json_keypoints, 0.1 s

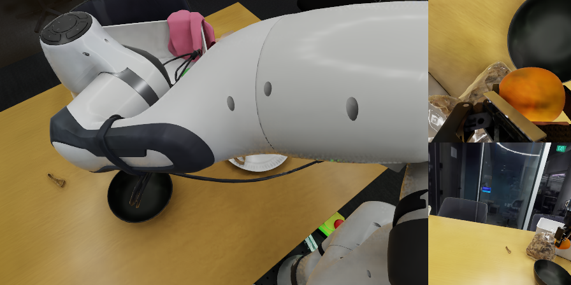R 502 145 187, 8 0 -100, -38 93 -3, 66. Camera 127 204 763, 37 -32 -87, -66 -75 0
{"arm": {"points": [493.2, 145.4, 306.6, 518.5, 105.4, 188.2, 486.1, 184.7, 185.6]}}

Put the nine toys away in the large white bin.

{"arm": {"points": [530.3, 131.6, 331.3, 549.0, 111.5, 212.4, 529.4, 152.1, 211.0]}}
